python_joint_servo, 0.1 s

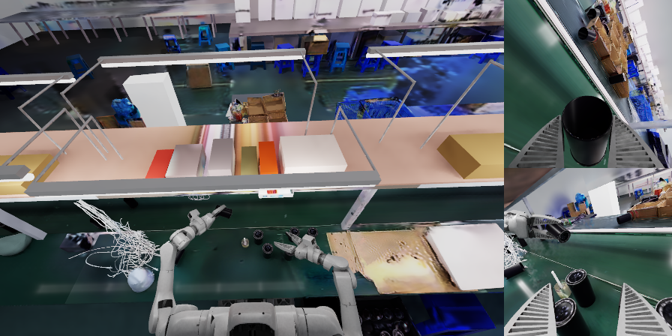R joints -102 -23 27 -133 27 -46 53, 418 -164 169, 58 72 -38, 65 -69 -31, 98. L joints 73 31 -12 -109 -120 45 42, 603 203 186, 73 -48 -48, 21 -52 83, 72. Camera -46 -21 1320, 66 1 -75, -2 -100 -3
right.servo_j([-1.772, -0.402, 0.472, -2.318, 0.468, -0.803, 0.932])
right.gripper.move(0.098)
left.servo_j([1.272, 0.549, -0.216, -1.903, -2.096, 0.782, 0.734])
left.gripper.move(0.072)

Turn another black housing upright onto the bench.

right.servo_j([-1.687, -0.350, 0.417, -2.228, 0.510, -0.785, 0.936])
right.gripper.move(0.099)
left.servo_j([1.296, 0.474, -0.213, -1.881, -2.166, 0.755, 0.699])
left.gripper.move(0.031)
